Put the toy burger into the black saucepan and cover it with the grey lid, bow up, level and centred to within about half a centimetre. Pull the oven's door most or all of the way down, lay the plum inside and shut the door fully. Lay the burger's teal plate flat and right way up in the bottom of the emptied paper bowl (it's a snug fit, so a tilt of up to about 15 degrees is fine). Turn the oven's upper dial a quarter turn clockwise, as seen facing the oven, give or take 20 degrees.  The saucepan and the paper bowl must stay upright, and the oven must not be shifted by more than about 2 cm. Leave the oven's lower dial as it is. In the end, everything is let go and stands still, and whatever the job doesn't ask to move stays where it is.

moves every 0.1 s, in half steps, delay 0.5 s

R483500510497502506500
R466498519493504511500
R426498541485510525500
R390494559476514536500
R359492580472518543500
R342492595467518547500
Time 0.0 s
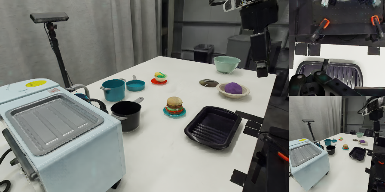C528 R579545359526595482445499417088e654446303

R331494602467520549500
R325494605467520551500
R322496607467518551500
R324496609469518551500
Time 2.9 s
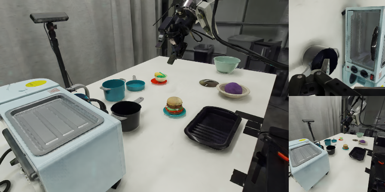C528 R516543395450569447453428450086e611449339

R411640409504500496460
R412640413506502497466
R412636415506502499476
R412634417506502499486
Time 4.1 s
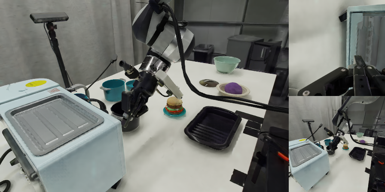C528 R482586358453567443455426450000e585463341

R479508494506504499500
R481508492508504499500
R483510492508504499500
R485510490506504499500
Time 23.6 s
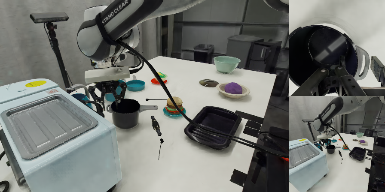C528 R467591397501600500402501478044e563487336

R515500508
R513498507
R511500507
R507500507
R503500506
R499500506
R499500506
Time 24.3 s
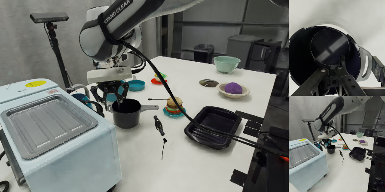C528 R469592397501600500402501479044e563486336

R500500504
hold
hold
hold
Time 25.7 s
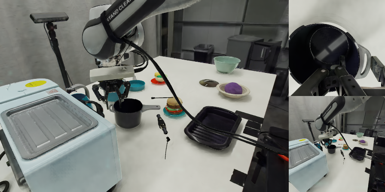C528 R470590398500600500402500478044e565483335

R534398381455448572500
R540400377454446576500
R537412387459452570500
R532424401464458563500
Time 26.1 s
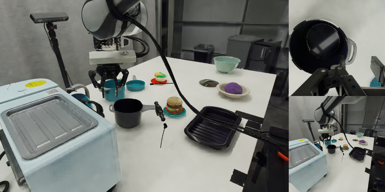C528 R468578397493600499404493472044e569477335

R515456413471468545500
R498482423478476534500
R480510436484486520500
R470526443489492513500
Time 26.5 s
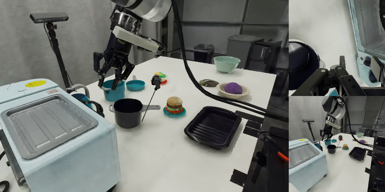C528 R469562381466589471423456454044e584461337

R462536454491498507500
R455544463493502505500
R454546475496504504500
R454544479496504504500
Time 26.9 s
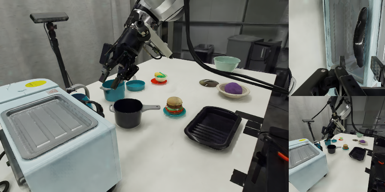C528 R473554367451572451449431449044e593455337

R461530492496506504500
R466516503496506504500
R471506509496506504500
R471500511496506504500
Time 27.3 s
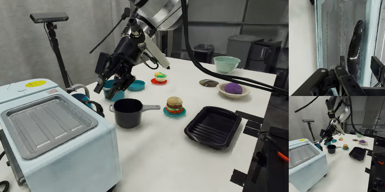C528 R471559359451570447453428449044e592456337

R471500511496506504500
R471500511496506504500
R475502512
R481504508
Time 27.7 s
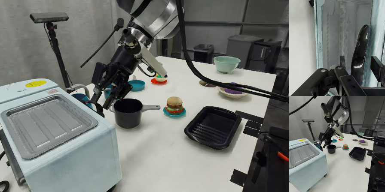C528 R469563355452570447452428449044e589458337

R489504507
R496502504
hold
R502496500
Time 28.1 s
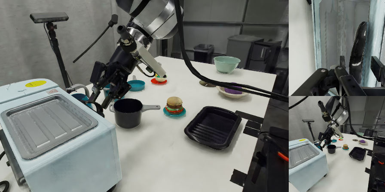C528 R467563356450569447452427451044e589459337

R504496500
R504496498
R504498498
R504498498
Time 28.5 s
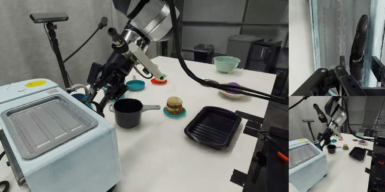C528 R465564357449568447452427452044e587460338

R504498498
R504498498
R504498496
R504496496500498500460
R504496496500498500460
R504496496500498500460
R504496496500498500470
R503494494500498500477
R503494494500498500477
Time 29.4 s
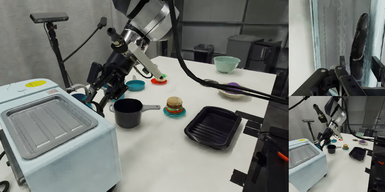C528 R465564357449568447452427452043e587460338

R510500503500498502477
R519506512
R532514525498498504490
R544522539496500504490
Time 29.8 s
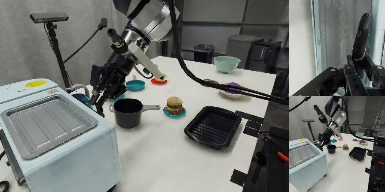C528 R465564357449568447452427452023e587460338

R559534554494500503490
R572548566492502503490
R575562572492502503490
R575574572492502503490
R568584565492502503490
R562592559492502503490
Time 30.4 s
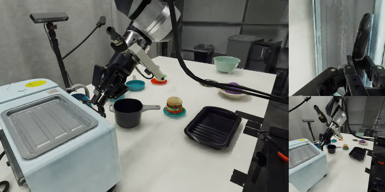C528 R467565359448567447454425451023e587460339

R550590547494502503490
R538584538494502501490
R531562529496502500514
R526540525498502500505
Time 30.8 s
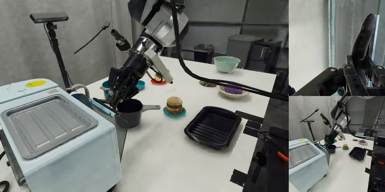C528 R475570367446563444457422454023e588461343

R527514529498502498505
R533492533
R530484519505500494540
R528478499511498489540
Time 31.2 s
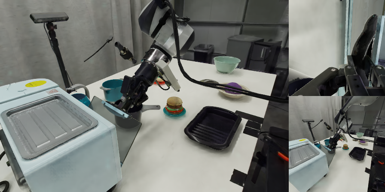C528 R482579374444560443459420456022e588464349

R521486472518498482540
R515498453523500474540
R505524446527502471539
R502544444531502469529
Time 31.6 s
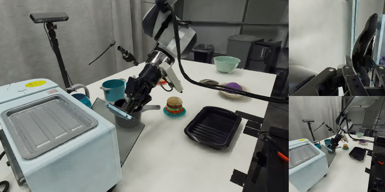C528 R485580377444560443458420457028e588465350

R510562465529502469520
R519572488527504473511
R523560508520504480500
R528554525518504484500
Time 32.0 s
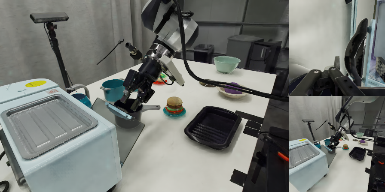C528 R485577374448566446454425452063e590461346

R527550533516504485500
R525550535513504487500
R517546528511502489500
R514544523511502491500
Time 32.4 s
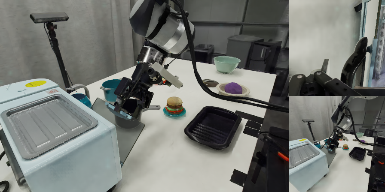C528 R485582366458579455446438443088e588459339

R512542521511502491500
R512542521511502489500
R512538519511502491500
R512538521511502491500
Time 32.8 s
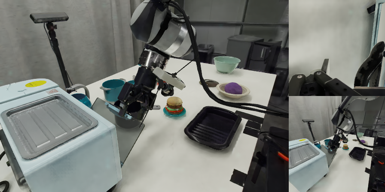C528 R488586368461582459443443440088e588460339

R512538521511502491500
R512536521509502491500
R510532519509502493500
R506528517507504493500
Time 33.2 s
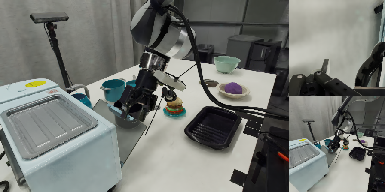C528 R489589369463584460442446439088e587460339

R507524515507502495500
R505524515507502495500
R505524515507502495500
R505522513507502495500
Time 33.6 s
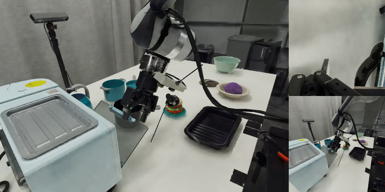C528 R490591370464585461441447438088e586461339

R501516508504502496500
R500508504
hold
R498496502
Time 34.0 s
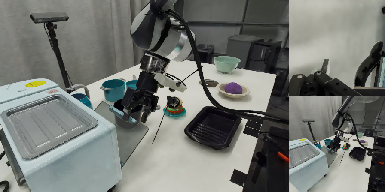C528 R490592371465586462441449438088e586461339

R498496502
R498496502
R496496500
R496496500
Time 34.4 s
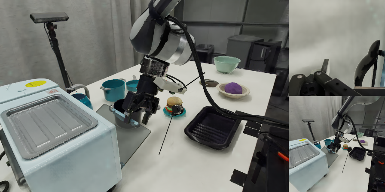C528 R491594372466587465439451437088e585462339

R498496500
hold
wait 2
R504504500500500498500
R506510503502500496500
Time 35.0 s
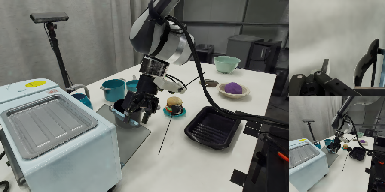C528 R491594372466587465439451437088e585462339

R506512505
R506516505504500496500
R506514505
R504514504
R504512502
R504510502
R504508502
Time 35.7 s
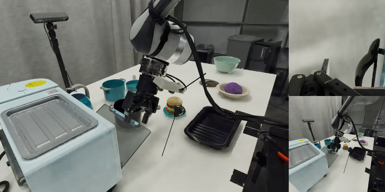C528 R491594373467588465439452437088e585462339

R504508502
R504508502
R502506500
R502504500
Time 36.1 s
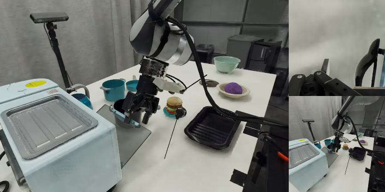C528 R491595373468588466438453437088e584462339

hold
hold
hold
hold
hold
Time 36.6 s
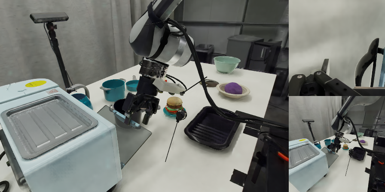C528 R491596373468589467438454436088e584463339

hold
hold
hold
hold
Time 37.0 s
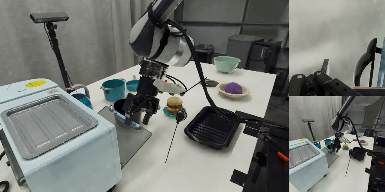C528 R491596373468589467438454436088e584463339

hold
hold
R502480496
R504462496
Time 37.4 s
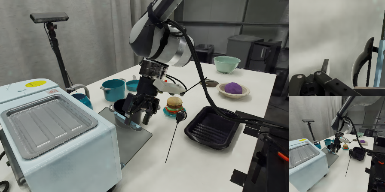C528 R491596373468589467438454436088e584463339

R512426497500502498500
R522396496
R546390503494508497500
R565396509490514495500
R596424530487522491500
R616450548485530488500
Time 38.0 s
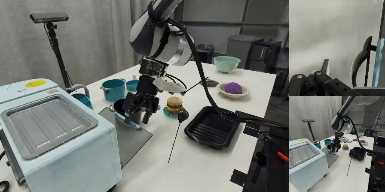C528 R491595374468589468438455436088e585462339

R636474566483536486500
R647486577481540484500
R651492581481544484500
R649490581481544484500
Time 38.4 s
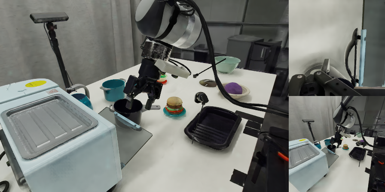C528 R495581378468590471434456439088e593456336

R645490581481544484500
R643488581481544486500
R641488580481546486500
R638488582481546486500
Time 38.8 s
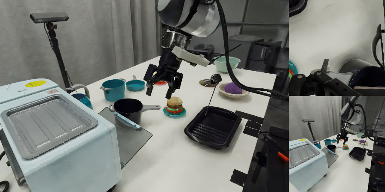C528 R514578391469591473420459456088e601451337

R636488582481546486500
R634488584481546486500
R630490589481546486500
R627490595481546486500
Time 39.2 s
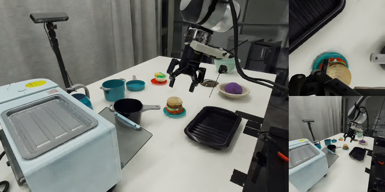C528 R537579407470592475409465480088e607450340

R627496601481544484500
R628500605480544484500
R628504607480544482500
R628506611480544482500
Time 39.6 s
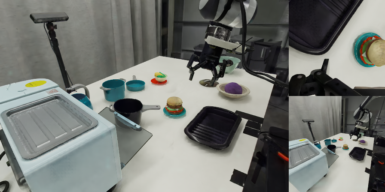C528 R560578421471593476404472506088e612450344

R628506611482544482500
R627508613482544482500
R616506604481540484500
R605506597483536486500
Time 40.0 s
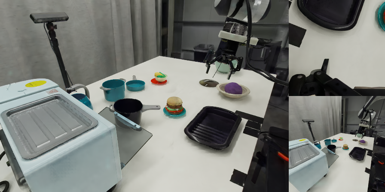C528 R581577435472593477407480531088e613452350

R575506578485526490500
R548506559486520495500
R516504538490510499500
R498502524492504501500
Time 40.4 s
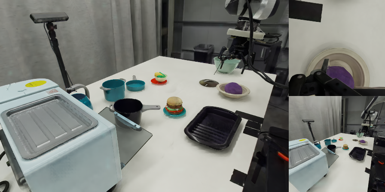C528 R600578449475594478415490552088e613457358

R486498515494502503500
R485496511495500506500
R485494507495500506500
R485494505495500508500
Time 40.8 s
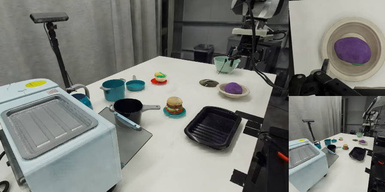C528 R617579461479595477425499567088e613464368

R489496505495500506500
R493500507497502506500
R495502506
R498502504
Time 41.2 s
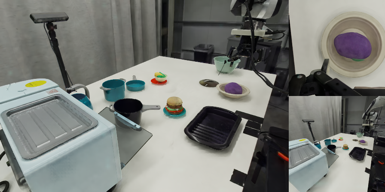C528 R618579462480595476426501568088e612466370

hold
hold
hold
hold
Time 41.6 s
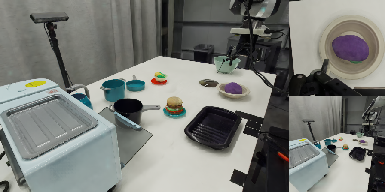C528 R616578463478594474427501568088e612467371

hold
hold
hold
hold
